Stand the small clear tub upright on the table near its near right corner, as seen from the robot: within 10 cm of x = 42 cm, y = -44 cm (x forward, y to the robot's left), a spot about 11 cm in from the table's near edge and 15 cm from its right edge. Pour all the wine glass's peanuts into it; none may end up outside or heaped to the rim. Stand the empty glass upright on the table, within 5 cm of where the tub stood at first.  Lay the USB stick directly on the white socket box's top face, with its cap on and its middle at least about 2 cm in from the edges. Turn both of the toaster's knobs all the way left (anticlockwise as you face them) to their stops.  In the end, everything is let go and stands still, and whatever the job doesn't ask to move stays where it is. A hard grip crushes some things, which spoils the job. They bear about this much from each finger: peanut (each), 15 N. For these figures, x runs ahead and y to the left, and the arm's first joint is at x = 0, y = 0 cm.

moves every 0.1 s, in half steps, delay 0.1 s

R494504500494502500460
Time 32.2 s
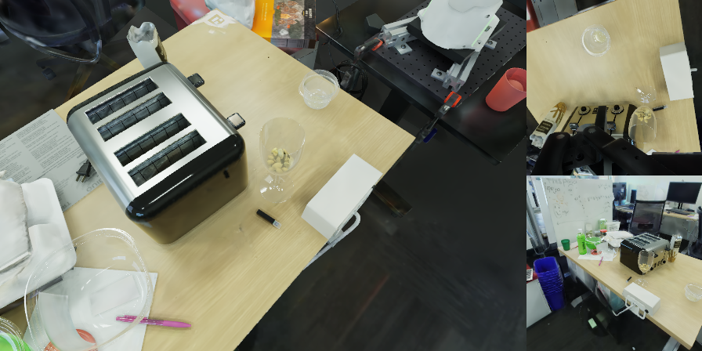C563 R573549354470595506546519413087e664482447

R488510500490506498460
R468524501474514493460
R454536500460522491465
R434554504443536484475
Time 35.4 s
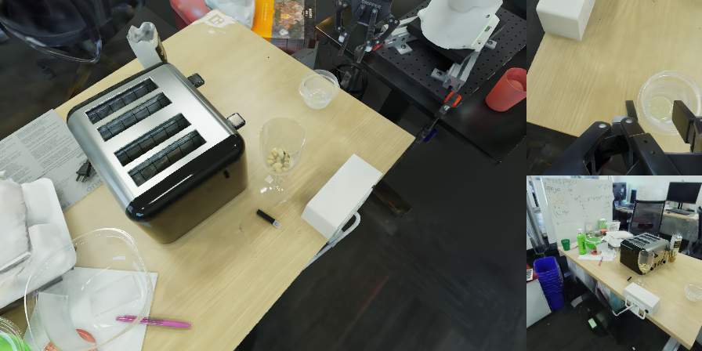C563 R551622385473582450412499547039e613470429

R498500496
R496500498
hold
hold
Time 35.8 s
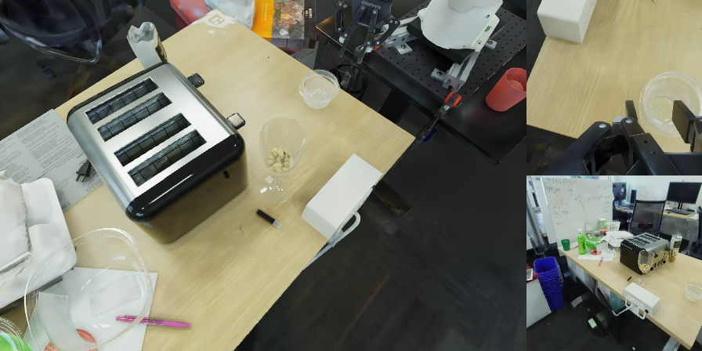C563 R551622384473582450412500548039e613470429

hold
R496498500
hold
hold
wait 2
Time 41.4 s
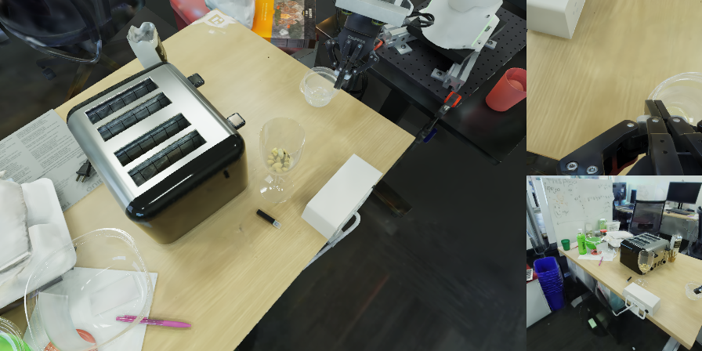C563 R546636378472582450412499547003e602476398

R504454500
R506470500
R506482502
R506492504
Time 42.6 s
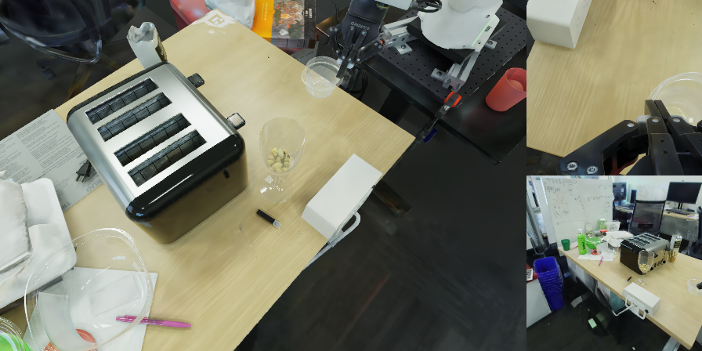C563 R547630378472582449412500548003e606472408

hold
hold
hold
hold
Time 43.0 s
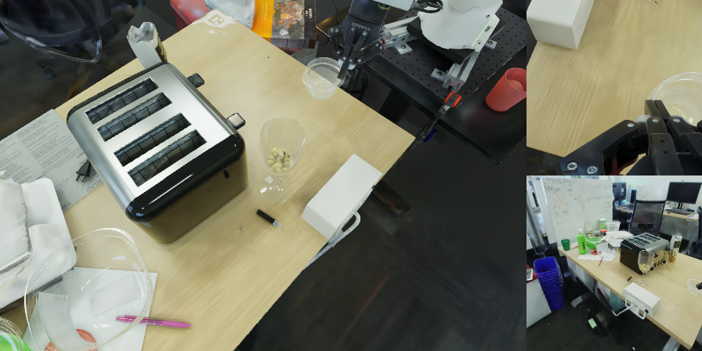C563 R547630378473582449412500548003e606472408

hold
R490500506500504498497
R482500509500506498497
R457496518502516494497
R433494526502524492497
R397488536504536488497
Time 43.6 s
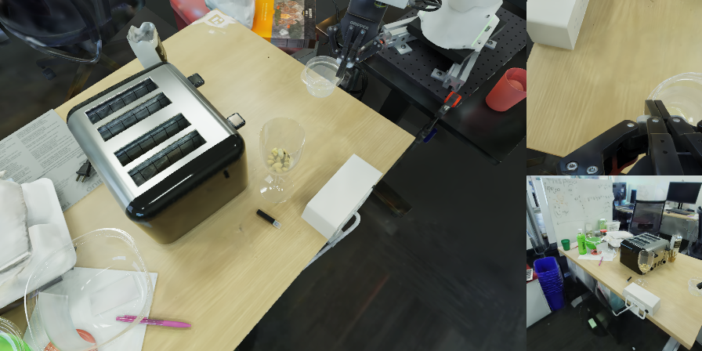C563 R544629380472583451415503553003e605473408

R370488545507546486497
R348490554511556486497
R338494558513560486497
R332500560516566491497
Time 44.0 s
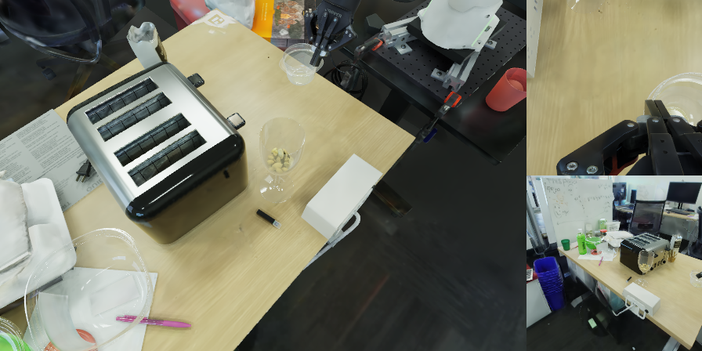C563 R526625386467586460432507573003e603474404

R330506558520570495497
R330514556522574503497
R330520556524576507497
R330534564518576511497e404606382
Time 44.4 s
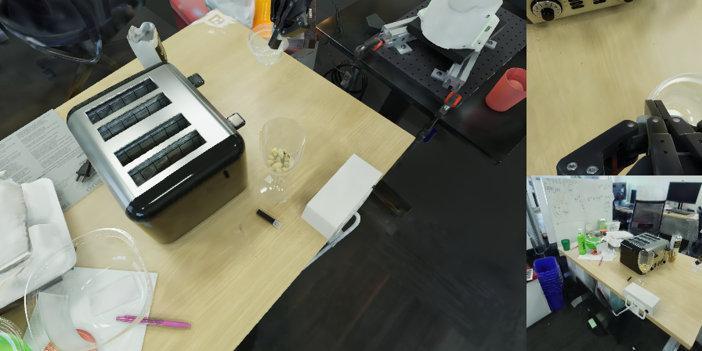C563 R502621395456588482463501593000e596480394

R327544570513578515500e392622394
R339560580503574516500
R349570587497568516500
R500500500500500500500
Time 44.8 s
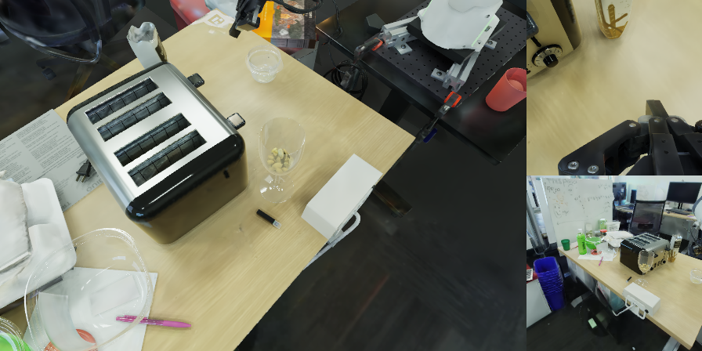C563 R480622406446584503500497600000e587490384

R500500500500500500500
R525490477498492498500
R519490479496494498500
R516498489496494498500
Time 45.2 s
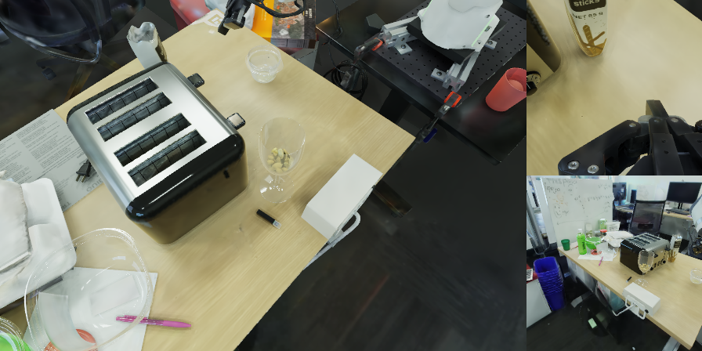C563 R478621407445583505502496600000e584494381

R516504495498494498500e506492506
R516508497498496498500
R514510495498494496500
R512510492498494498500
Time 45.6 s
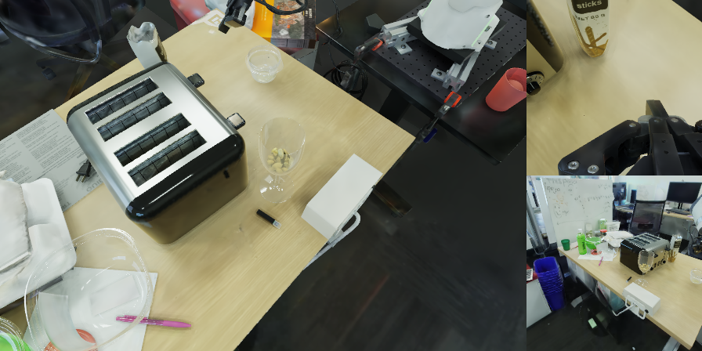C563 R479621407445584505502496600000e585493382

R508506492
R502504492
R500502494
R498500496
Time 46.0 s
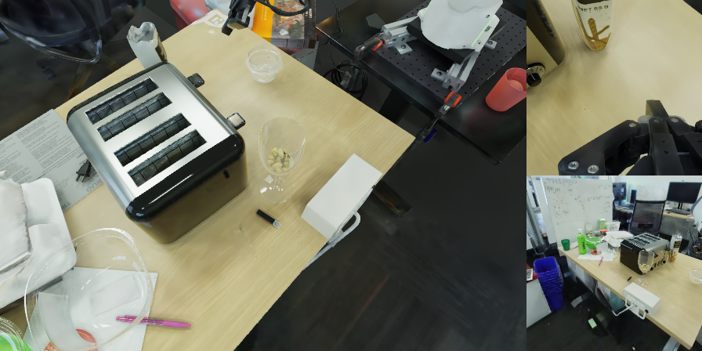C563 R480622406446584503499496600000e585492382

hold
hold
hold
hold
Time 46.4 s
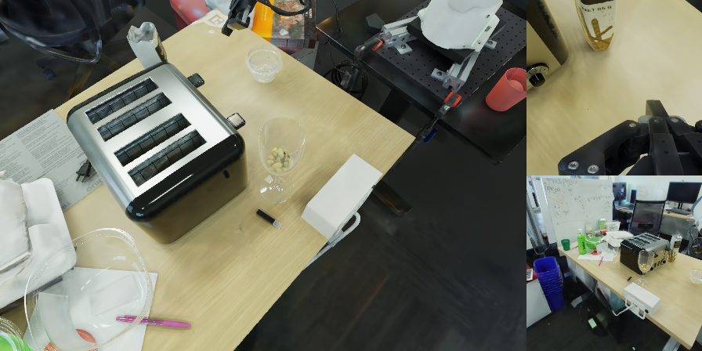C563 R480622406446584502499497600000e585492382

R508502498500500500539
R520500497500498500539
R552500488500492500536
R581496481502486500527
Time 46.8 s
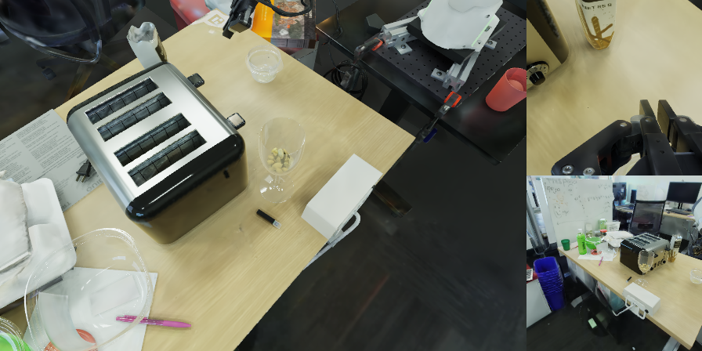C563 R482622405446584502498497600021e588491382

R623494468500476502518
R652492462498468502509
R656492462494466502500
R647494465490466502500
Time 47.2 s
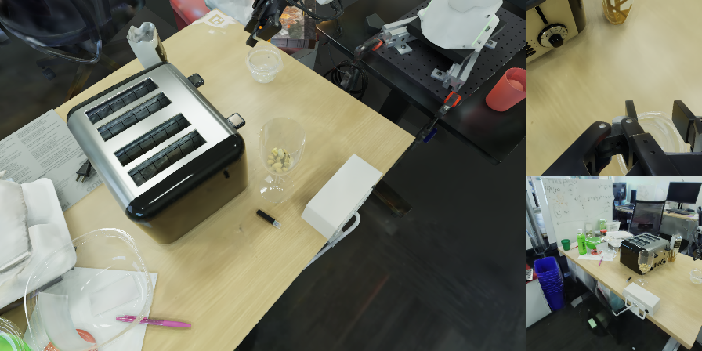C563 R500623401445583495486496599039e597486381

R611492476488472502500
R579492485490478502500
R542490492492488502500
R518488495496494502500
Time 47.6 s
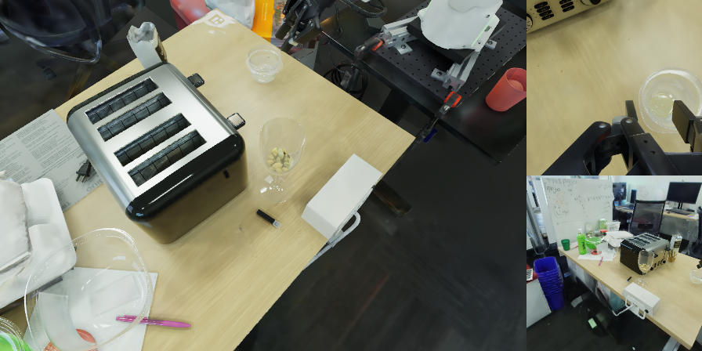C563 R514623398446583485473501596039e606480386

R502488498
R496490500
R494490502
R494492504e500496508
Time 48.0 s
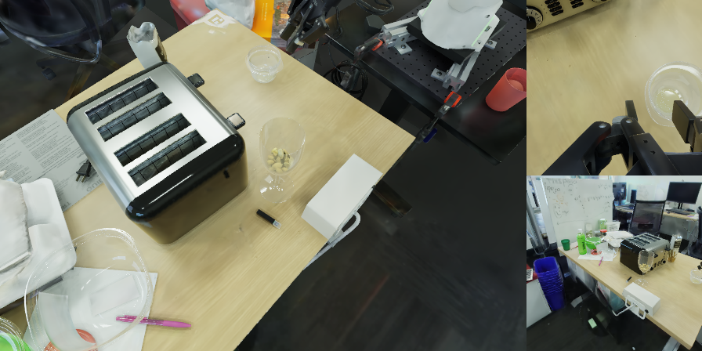C563 R515623397446582483472502596039e607479389

R494492504
R496494504
R496494504
R498496504
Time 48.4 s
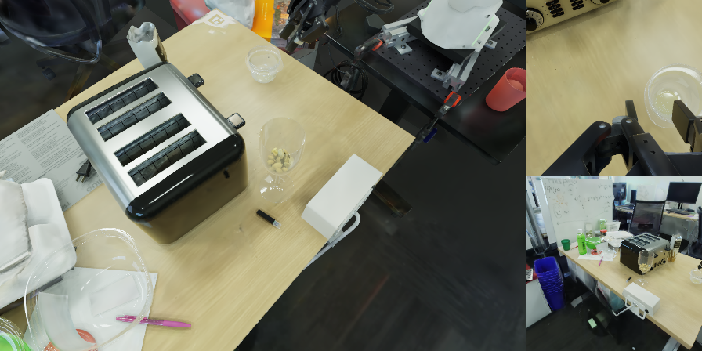C563 R515622397445582483472502596039e607478389

hold
hold
hold
hold
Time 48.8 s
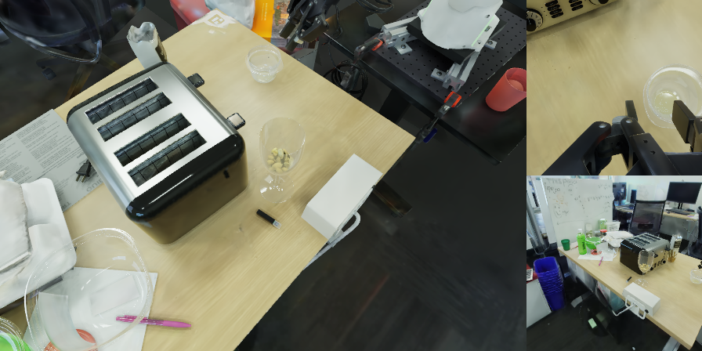C563 R515622397445582483472501596039e607478390

hold
R496500498
R496500498
hold
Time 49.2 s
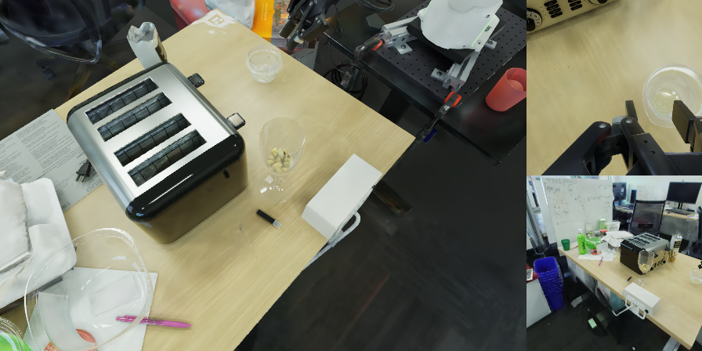C563 R515622397445582483472501596039e607478390

hold
hold
hold
hold
hold
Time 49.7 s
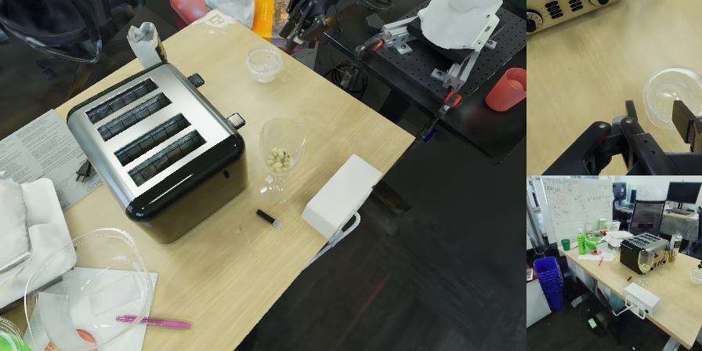C563 R515622397445582483472501596039e607478390

R494504502
R490506502
R476516499502502500500
R464524499
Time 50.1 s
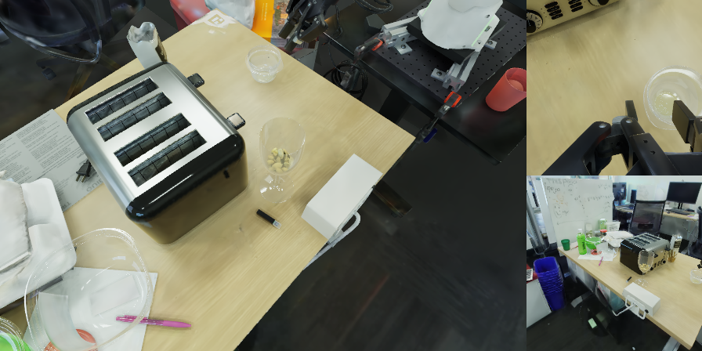C563 R514622397445582483472502596039e605479389

R454544498504504500500
R448562500504506500500
R456580500504504498500
R466594503
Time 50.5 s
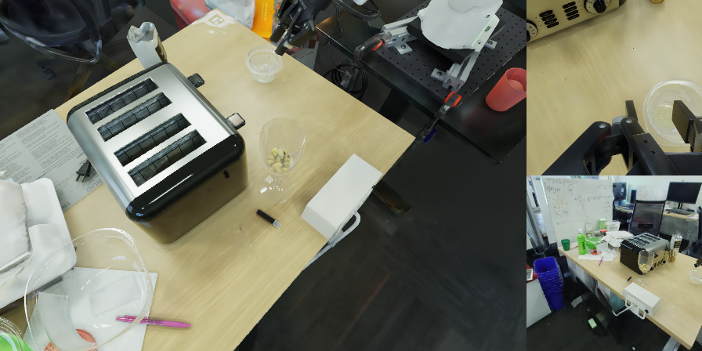C563 R508626396444582484473501596039e601484383

R478590505
R486582507
R490566508
R492550506
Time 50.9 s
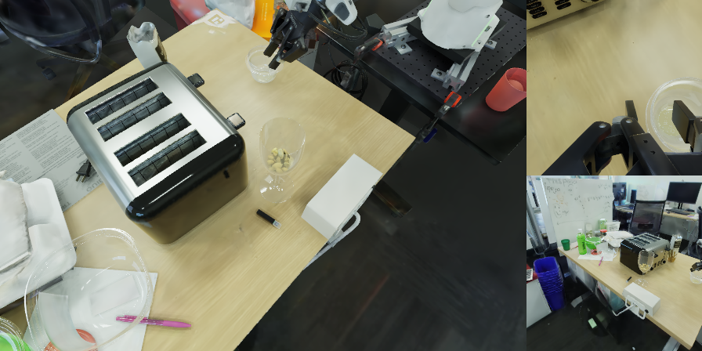C563 R506636396445582486473499596039e597492374

R494536506
R494524504
R496518504
R498516502
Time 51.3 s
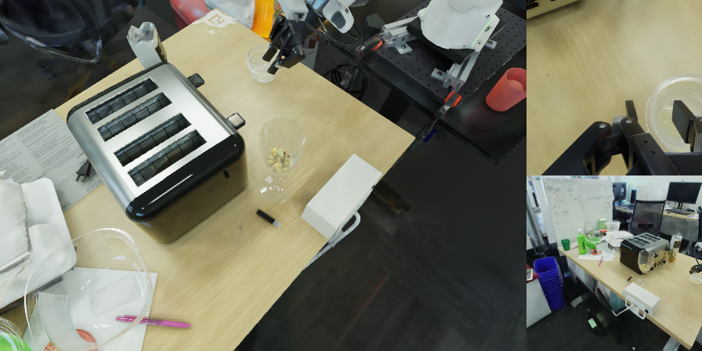C563 R505638396445582487473498596039e596495371

R498516502
R498516502
R500514504
R500510504
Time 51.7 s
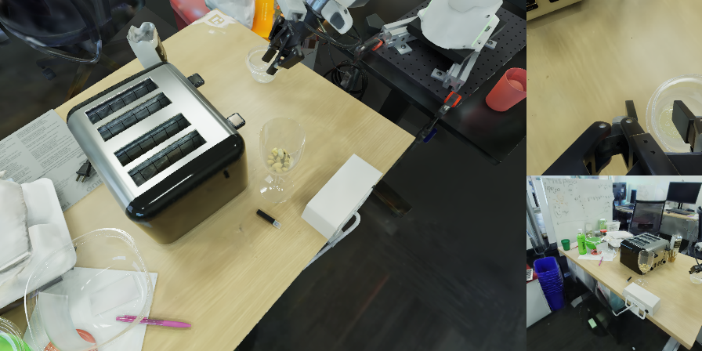C563 R505639396445582486474499597039e595496370

R500506502
hold
R500498496
R502498496
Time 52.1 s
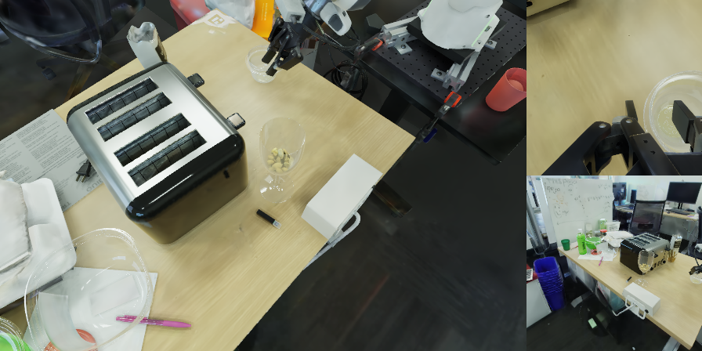C563 R505640397445582486475500597039e595498368

R502496496
R504498498
R504498498
R504498498
